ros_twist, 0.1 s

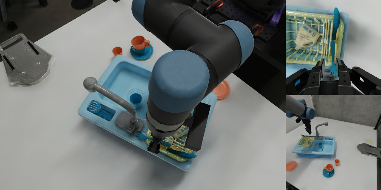R 677 119 174, 2 -4 -100, 88 47 0, 25. Camera 795 203 685, -29 -34 -89, -74 67 -2

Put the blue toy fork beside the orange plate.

twist: {linear: {x: 0.005, y: 0.008, z: -0.012}, angular: {x: 0.05, y: 0.02, z: 0.02}}
gripper: {position: 0.025}
